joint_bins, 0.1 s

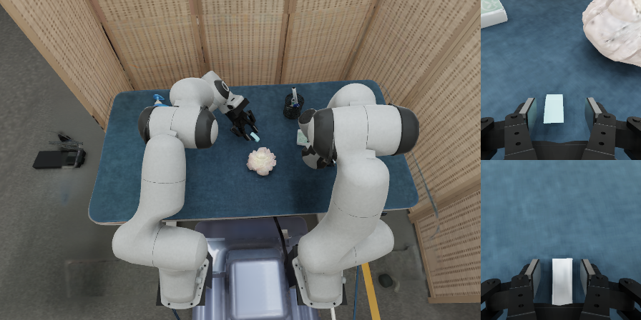R joints 13 21 -20 -141 -50 150 95, 430 -367 26, -7 -49 -87, -99 15 0, 40. L joints -9 51 -3 -87 -42 106 94, 560 -14 37, -46 -59 -66, -80 60 2, 47. Camera -148 20 1126, 46 1 -89, 0 -100 -2

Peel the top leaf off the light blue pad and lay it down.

128 128 128 128 128 128 128 118 128 128 128 129 128 127 128 141
